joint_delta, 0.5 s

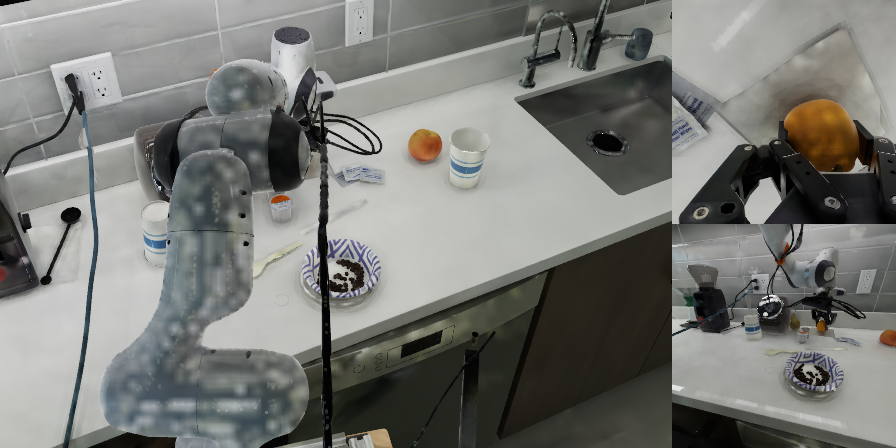R joints -14 51 -7 -73 9 134 6, 754 -255 30, 18 -3 -98, 49 87 6, 57. Camera -516 -43 1066, 69 -17 -70, -23 -97 0

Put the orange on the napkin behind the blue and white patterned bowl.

R513493492491493511521459
